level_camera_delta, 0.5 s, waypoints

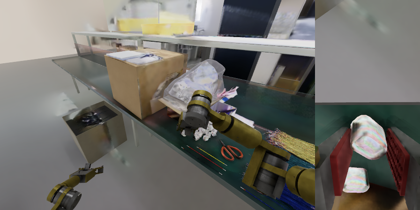R 143 509 533, 0 88 47, -99 -7 12, 27. L -427 807 515, -1 67 74, 100 -1 3, 83. Base. Camera 533, -1 53 85, 100 1 0

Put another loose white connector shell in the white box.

R503483488500500500492 L500500500
